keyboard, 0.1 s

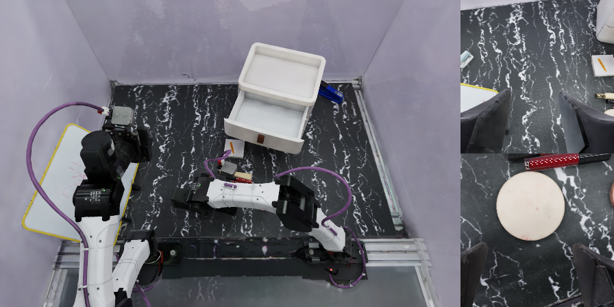R -38 908 347, 26 77 58, 93 -3 -37, 91. L -257 652 427, 13 31 94, 99 1 -14, 54. Camera 975, -1 87 50, 100 1 0

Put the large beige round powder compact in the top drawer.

R> d2 f8 w4
